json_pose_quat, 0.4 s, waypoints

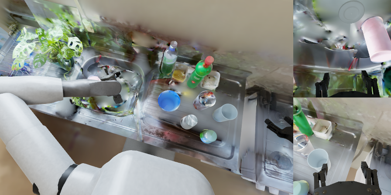R 365 -434 366, 76 32 -56, 39 -92 0, 72. L 443 339 187, 48 37 -80, -61 79 0, 71. Camera 141 38 923, 30 8 -95, 27 -96 0
{"right": {"position": [0.365, -0.434, 0.366], "rotation": [0.091, -0.867, -0.175, -0.458], "gripper": 0.072}, "left": {"position": [0.443, 0.339, 0.187], "rotation": [0.301, -0.306, 0.897, 0.105], "gripper": 0.071}}

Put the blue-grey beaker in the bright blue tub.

{"left": {"position": [0.390, 0.428, 0.166], "rotation": [0.256, -0.464, 0.836, 0.141], "gripper": 0.072}}
